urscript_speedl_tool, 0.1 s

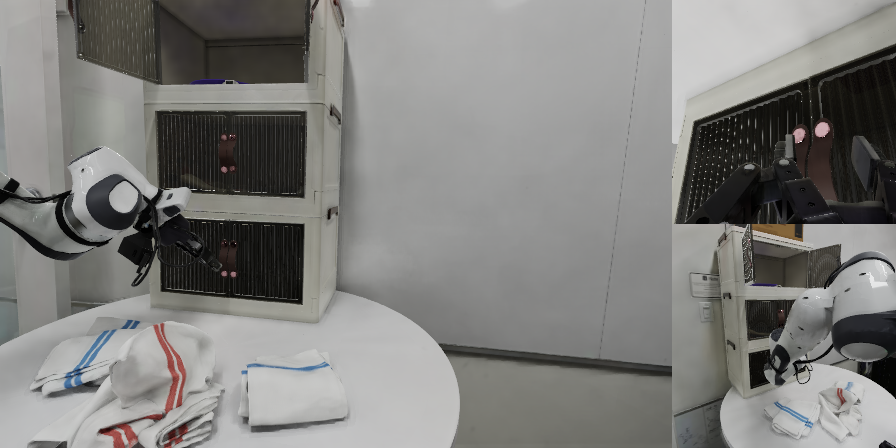R -298 203 792, 49 70 52, -71 -2 70, 45. Camera 347, 0 12 99, 100 -3 0

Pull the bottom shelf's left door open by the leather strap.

speedl(in_tool([-0.029, -0.011, 0.026, 0.00, 0.00, 0.00]), a=5)
rq_move(125)
